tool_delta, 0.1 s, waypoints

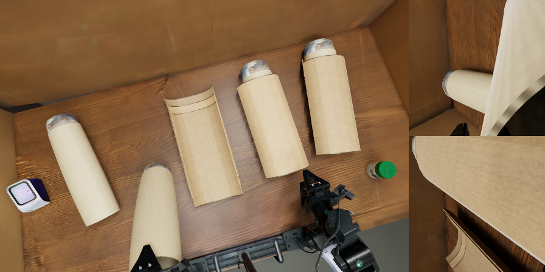R 322 835 -9, -25 52 82, 15 86 -49, 73. L -137 649 -179, -20 70 68, 19 71 -68, 12. Camera 1034, 0 99 16, 100 0 0

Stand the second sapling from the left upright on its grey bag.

R499500500501500501501 L500483517498500500493
